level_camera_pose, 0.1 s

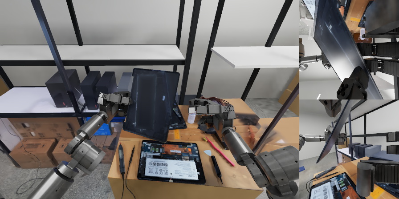R 178 382 449, -96 -1 29, -22 -64 -73, 124, tips -61 -28 152, -102 -168 146, -78 -190 142, -6 -90 64. L -60 376 509, 97 -15 -18, 23 50 83, 0, tips -57 100 107, -54 107 107, -24 108 102, -11 105 33. Base. Camera 646, 0 58 81, 100 0 0
R545595362404499529478436427124t500500500i500500500m500500500r500500500 L485594377597485482523550583000t500500500i500500500m500500500r500500500 B500500500

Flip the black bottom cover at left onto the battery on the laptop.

Rm500499500 Lt500499501 B498510504
